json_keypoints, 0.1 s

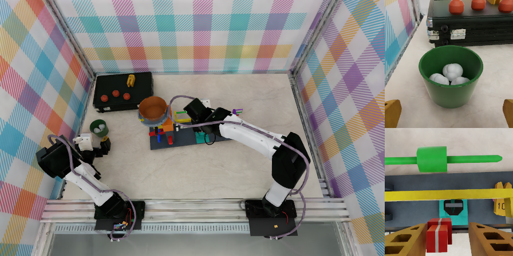R 325 -33 156, 56 9 -83, 12 -99 -2, 36. L 313 458 48, 97 0 -26, 0 -100 0, 90. Camera -163 1 960, 50 1 -87, -1 -100 -1
{"right": {"points": [258.4, -43.1, 254.8, 321.8, -5.2, 156.2, 328.6, -60.5, 155.0]}, "left": {"points": [197.3, 458.6, 79.3, 313.1, 403.2, 48.5, 313.3, 513.5, 48.5]}}

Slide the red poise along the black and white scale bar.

{"right": {"points": [254.2, -48.6, 263.6, 318.6, -8.5, 166.5, 325.7, -63.7, 164.4]}, "left": {"points": [197.2, 458.6, 79.3, 313.1, 403.1, 48.6, 313.4, 513.7, 48.7]}}
